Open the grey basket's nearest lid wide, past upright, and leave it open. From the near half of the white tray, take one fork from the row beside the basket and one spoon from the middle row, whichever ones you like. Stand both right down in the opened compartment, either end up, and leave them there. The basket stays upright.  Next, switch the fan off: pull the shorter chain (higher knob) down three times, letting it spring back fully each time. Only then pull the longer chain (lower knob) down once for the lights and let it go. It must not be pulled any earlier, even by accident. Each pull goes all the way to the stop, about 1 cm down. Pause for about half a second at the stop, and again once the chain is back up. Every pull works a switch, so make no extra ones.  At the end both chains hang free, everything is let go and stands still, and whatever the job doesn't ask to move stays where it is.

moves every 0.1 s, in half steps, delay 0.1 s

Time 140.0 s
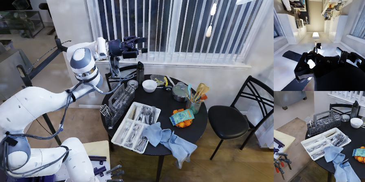C543 R513597432599486502498500600087e384648341

hold
R533474499500500500490
R567448499500500500490
R599422500500500500483
R619406507499500502492
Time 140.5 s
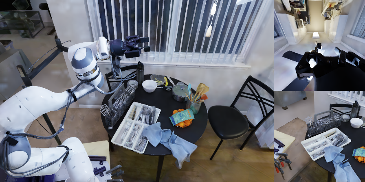C543 R516595430599486502498499600077e386647342

R630400515497498500483
R631398521497498500491
R631396524498498499483
R628396524498500499491
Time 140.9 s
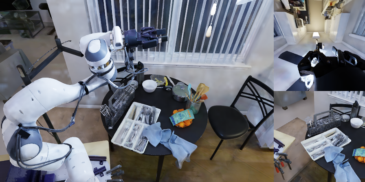C543 R533583428599487502498499600058e397640348

R628396524498500499483
R628396524498498499491
R596422525499498502492
R561448525
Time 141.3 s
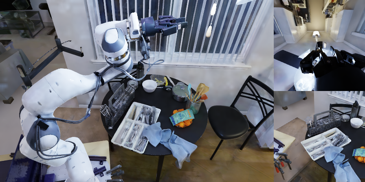C543 R549570428599485501499500600040e411635355

R531470525
R511482523
R503488520
R501492518
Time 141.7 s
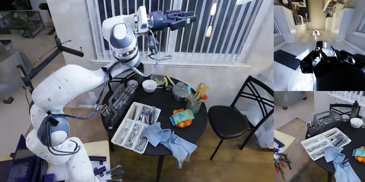C543 R555566429599485501499500600040e418634358

R503496517
R503500512
R505502506
R503502500
